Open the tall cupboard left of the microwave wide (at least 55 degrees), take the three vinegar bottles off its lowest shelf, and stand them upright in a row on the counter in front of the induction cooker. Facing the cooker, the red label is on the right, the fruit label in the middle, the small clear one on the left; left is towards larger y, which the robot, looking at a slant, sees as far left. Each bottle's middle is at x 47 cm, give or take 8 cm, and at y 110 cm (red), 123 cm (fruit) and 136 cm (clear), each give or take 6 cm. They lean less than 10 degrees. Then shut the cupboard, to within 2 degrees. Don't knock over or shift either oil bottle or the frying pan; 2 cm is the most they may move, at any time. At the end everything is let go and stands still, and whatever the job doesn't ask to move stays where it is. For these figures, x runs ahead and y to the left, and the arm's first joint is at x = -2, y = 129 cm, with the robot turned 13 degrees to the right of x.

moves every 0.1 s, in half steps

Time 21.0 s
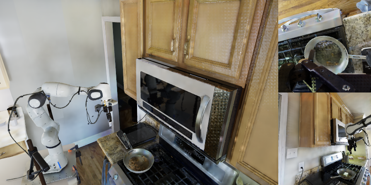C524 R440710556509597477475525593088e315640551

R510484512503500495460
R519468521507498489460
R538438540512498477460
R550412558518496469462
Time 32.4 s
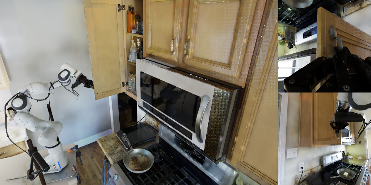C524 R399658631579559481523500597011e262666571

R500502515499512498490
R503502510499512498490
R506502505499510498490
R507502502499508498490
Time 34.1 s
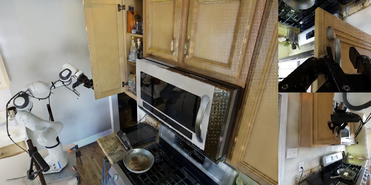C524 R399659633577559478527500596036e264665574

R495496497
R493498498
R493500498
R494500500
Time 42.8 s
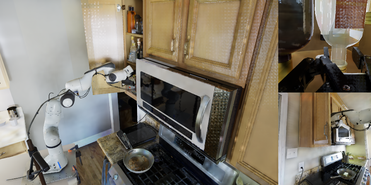C524 R500624655560510579420501560046e355651571

R511502503
R509500501
R508500499
R508502499
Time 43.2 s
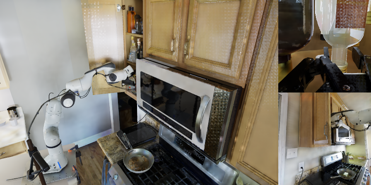C524 R500623655560510579420501560046e356652571

R508502499501500504460
R508504498501500504460
R507502496499500503460
R505502494498500501471
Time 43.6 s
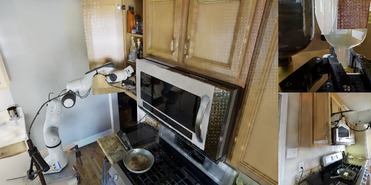C524 R501623655560510579420499561026e357652571

R501502496498500501475
R499502496497500499475
R499502496497500499475
hold
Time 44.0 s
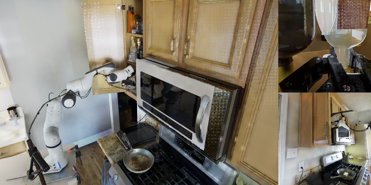C524 R501623655560510579420499561026e357652571

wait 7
R499488490
R498476480
R487468466
R476462457
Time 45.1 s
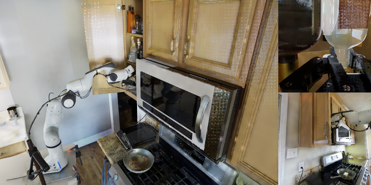C524 R502623653560512579420501560026e357652570

R455462451
R434460450
R412462446
R398466442506500500490
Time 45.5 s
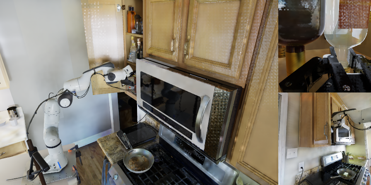C524 R499623648560513579421501561026e353649568

R388468439506498500490
R384472438508498499490
R381474437508498499490
R383478436510498499490
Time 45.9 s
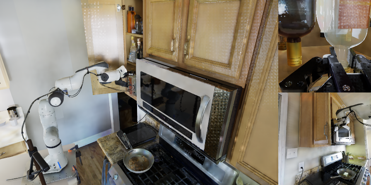C524 R486622639560514578421502561026e338643560

R393492433510496499490
R404504428510494499490
R421520424510492497490
R436530424510490497490
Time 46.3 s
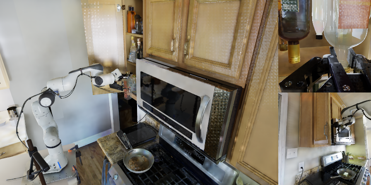C524 R476627630558515580419502558026e327640554

R449536426511488496490
R459536429512488498490
R467536435512486498490
R472532438513486496490
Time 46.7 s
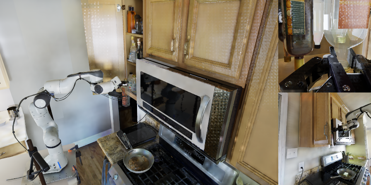C524 R473638621553517583415501553026e322640551

R476528443513488496490
R478528444513490494490
R477526448515490493490
R478526450515490493490
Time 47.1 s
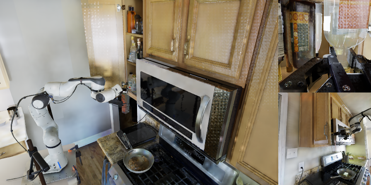C524 R471653612546517587411501546026e322640549

R479528452515492495490
R483528453515494495490
R484530455515496493490
R487530458515496493490
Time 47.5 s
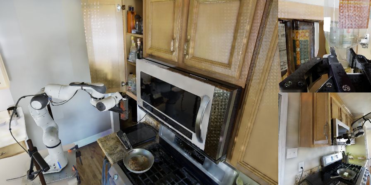C524 R468665604541517589409500542026e322640547

R489532459515498493490
R492532461515498493490
R494534462515500493490
R495536464515502493490
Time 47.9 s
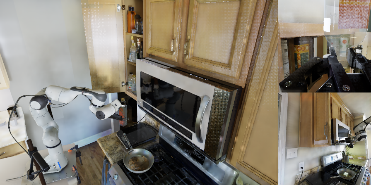C524 R465678598539517591408500540026e323640546

R495538466515502493490
R495538466515502493490
R495538466515504493490
R498536467513504494490
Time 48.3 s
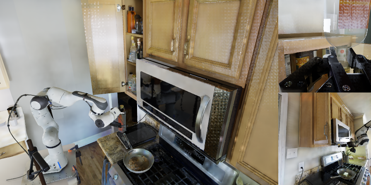C524 R463691593538517591408499539026e325640546

R500538468513504494490
R501538470513504494490
R504540473514506491490
R507542475514506491490
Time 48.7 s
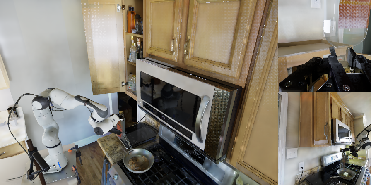C524 R460703590537517591408499538026e328640546

R507544477514506491490
R507546477512506492490
R510548478512506492490
R512548479512506492490
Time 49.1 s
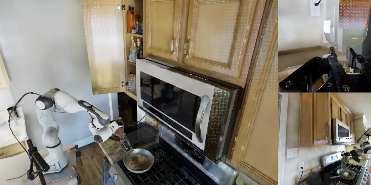C524 R458718586537516591407499538026e336642547

R515548481512506492490
R517550482512506492490
R518550484512506492490
R520552485510508493490
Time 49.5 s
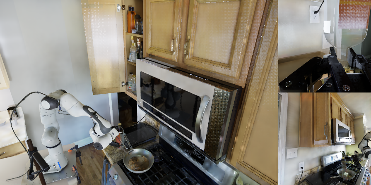C524 R457730585537516592407498537026e343644549

R521552487510508493490
R521552487510508493490
R522524491510508493490
R524520490510508491490
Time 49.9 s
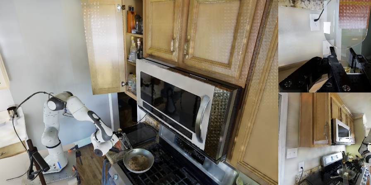C524 R456745584537516592407498538026e354648551

R527510492510508491490
R527506493510508491490
R529494493510506491490
R532492494510506491490
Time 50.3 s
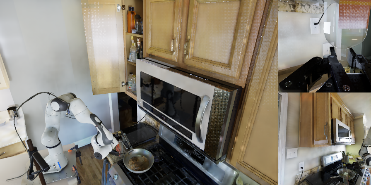C524 R455752583537515592407497538026e359650551

R532488496510506491490
R532488496508508491490
R532490496506508492490
R530496497506508492490
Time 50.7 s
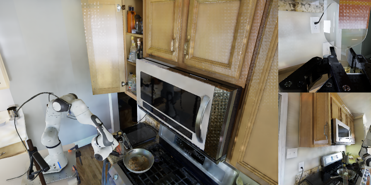C524 R456753583537514592407498538026e361651551

R528502495504506492490
R528508495505506494490
R528512495505506494490
R528512495503508495490
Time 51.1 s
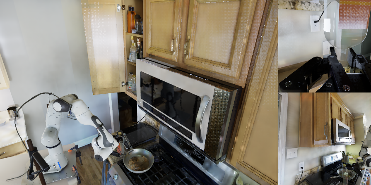C524 R456753583537512592407498537026e362652551

R527512498501508496490
R527512498501508496490
R524512497499508496490
R524512497499508498490
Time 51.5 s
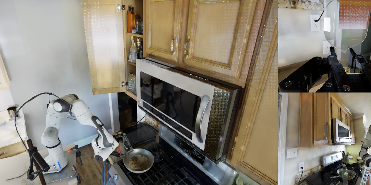C524 R457753583537511592407499538026e362652551

R524512497499508498490
R522512495499506498490
R516512497
R513512496
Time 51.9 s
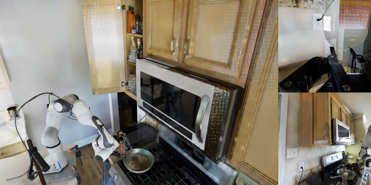C524 R458753583539510592408499539026e363653552

R511512494
R509512495
R507512496
R505512496
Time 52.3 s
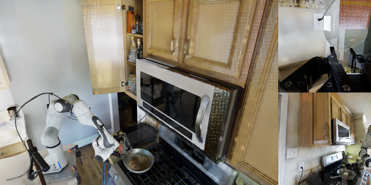C524 R459753583540509591408499540026e363653552

R503512497
R503512497498500501522
R503512497498500501522
R503512497498500501522
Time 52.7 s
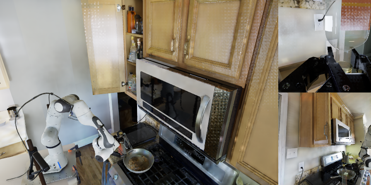C524 R459754583540510591408499540040e364653552

R501508497498500501513
R502496499
R502486499
R500486500
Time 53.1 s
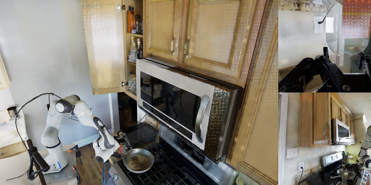C524 R460756583540511591408499540047e365654552

R500486500
R498488501
R498488501
R496490501
R496490499
R494470495
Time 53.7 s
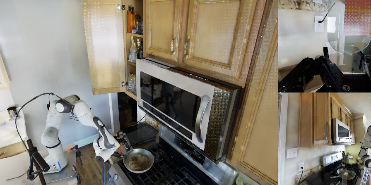C524 R460755583540511591408500540047e365654552

R491450492
R488414495
R482386497497500503500
R480352510497498505500
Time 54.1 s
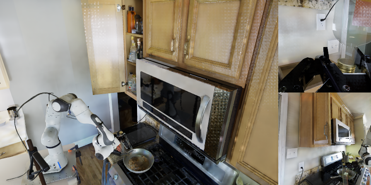C524 R461746581541512590409501541047e358650551

R483326524497498505500
R483326539494498506500
R481344554490498507500
R481364567488498508500
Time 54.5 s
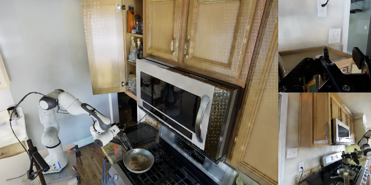C524 R463719585542515590409501542047e339642548

R486378574486496509500
R493384576487496511500
R501384575487496511500
R510384577486498509500
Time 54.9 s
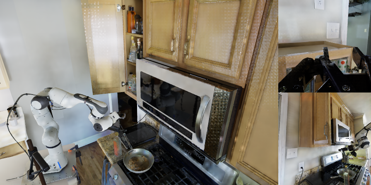C524 R462699595541521589409501542047e325640547

R516384577486498509500
R519386580488500508500
R521386579488500508500
R523388581490502507500
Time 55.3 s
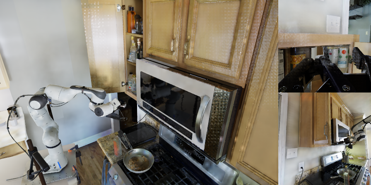C524 R464679606542526587410501543047e320640548

R526388582492502507500
R529390585494502506500
R532392586494504506500
R537396589494504506500
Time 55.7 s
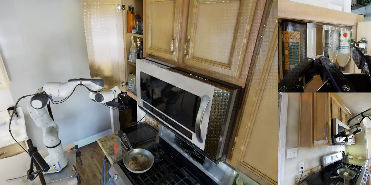C524 R466662616544527586411501545047e319640549

R542400594495504506500
R555408600495504506500
R565416607495504506500
R574432607495504506500
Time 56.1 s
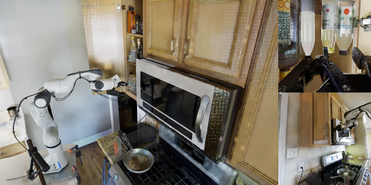C524 R468641629547528584413501548047e323640552

R577446606495502506500
R577464597495500506500
R576476589495500506500
R562494564495500504500
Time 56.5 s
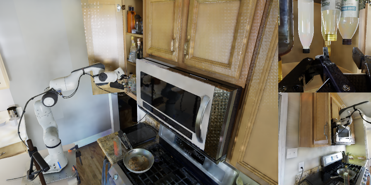C524 R475631641547528584413500549047e332641557

R550508545495500504500
R536518528495500504500
R527522519495500504500
R521524519495500504500
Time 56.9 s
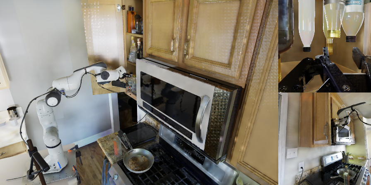C524 R478630643548528583413501549047e336642559

R520526517495500504500
R518524517495498504500
R516516512
R511508507
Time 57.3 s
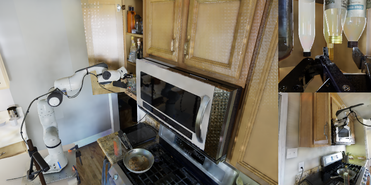C524 R480633645547531583413500549047e339643560

R504500501
R497496497
R492496496
R491498497
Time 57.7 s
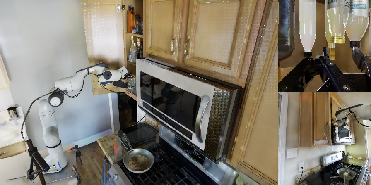C524 R481632646547531583413500549047e340643561

R491502497
R493502498
R493502498
R493502498
R495502497
R494502495
R494502495
R495502497
R495502497
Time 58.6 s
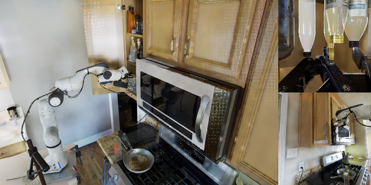C524 R481632646546531583413500549047e340643561

R495504497
R497504497
hold
hold
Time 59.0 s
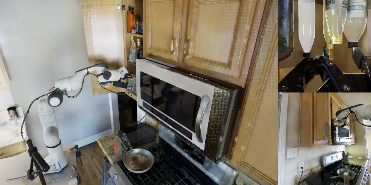C524 R480633645546531583413500549047e339643561

hold
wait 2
R513506521
R524512543
R534518563
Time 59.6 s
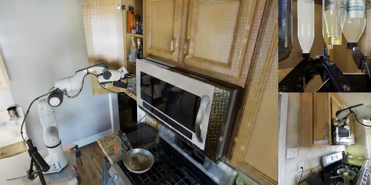C524 R480634647546531583412500548047e340643561

R544522574
R549516568
R551510561
R550504553
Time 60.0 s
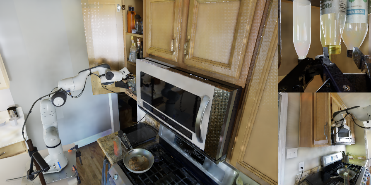C524 R482638654545532583412500547047e344645564

R546500546
R542498541
R537496537
R534496535
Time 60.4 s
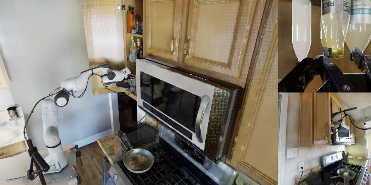C524 R485639658545532583412500547047e347646566

R534496533
R534498535
R534500535
R532498530
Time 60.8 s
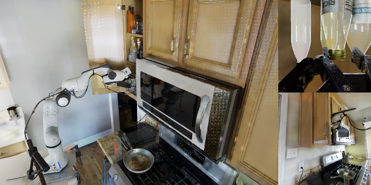C524 R486639660545532583412500547047e349647567

R529496524
R526494521
R524494517
R523494518
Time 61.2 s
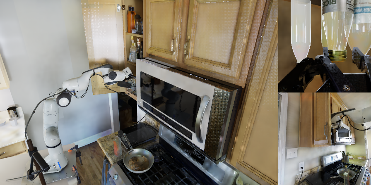C524 R487639661545532583412500548047e350648568

R523496518
R520496517502504499460
R517496514502502499460
R509496508502502499460
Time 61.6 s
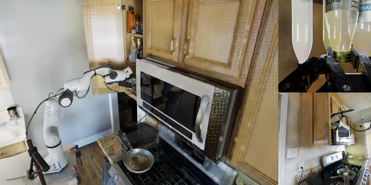C524 R489639663546531583413500549034e352649569

R503496501502500499467
R499496498502500499467
R497496497500500500467
R497496497
R497496497
R497496497
R497496497
R497496497
R497496497
R497496497
R497496497
R497496497
R497496497
R497496497
R497496497
R497496497
R491480492
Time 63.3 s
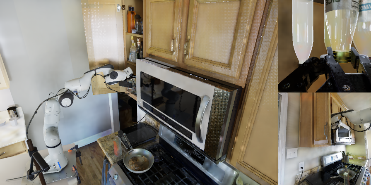C524 R490639663547531583413500549034e353650570

R488466489
R478460478
R469460468
R458474454
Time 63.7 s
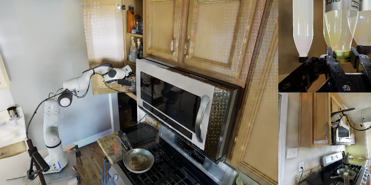C524 R488634662547531583413500550034e351649569

R449490445
R440506435
R430514432
R423514428
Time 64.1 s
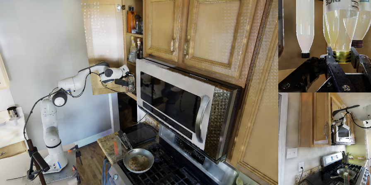C524 R482632652548532582414499551034e343645564

R416514426
R414524429501490497490
R414536433503488497490
R419556444503482497490
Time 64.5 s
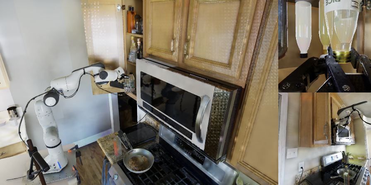C524 R472634643546532583413499549034e332641557

R424570453503478497490
R432580463503476497490
R438582469503474497490
R442582476505474496490
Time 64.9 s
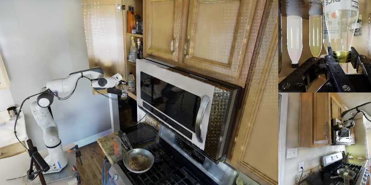C524 R465645637538534586408499540034e325640553

R444578482507474496490
R445576486507474496490
R446574490506476494490
R448570494508478493490
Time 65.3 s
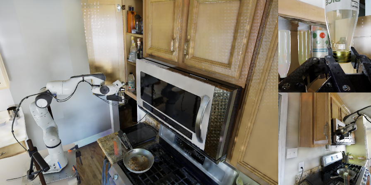C524 R458661634525535590404498527034e324640551

R448568495508482493490
R447568498511484494490
R447568498511484494490
R448566500511486494490
